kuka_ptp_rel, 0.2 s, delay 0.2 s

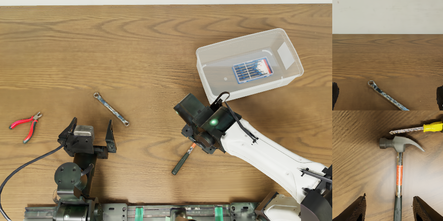R joints 44 87 58 -50 5 80, 225 -58 94, 19 6 -98, -59 -79 -16, 47. L joints -2 2 0 -6 3 1, 244 237 162, 99 -7 -15, -7 -100 -1, 94. Camera 23 40 904, 33 -1 -95, -1 -100 0

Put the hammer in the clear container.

R: PTP_REL {A1 0.01, A2 0.01, A3 0.03, A4 -0.10, A5 0.05, A6 -0.17}
R: GRIP(45.9)
